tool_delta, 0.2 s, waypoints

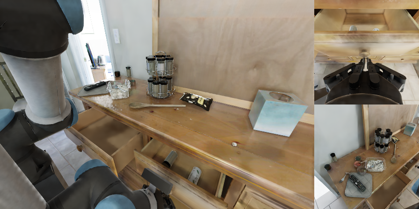R 17 520 250, 37 77 52, 82 -1 -58, 8. Camera 337, -1 48 88, 100 2 0

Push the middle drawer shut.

R546498539501501500499
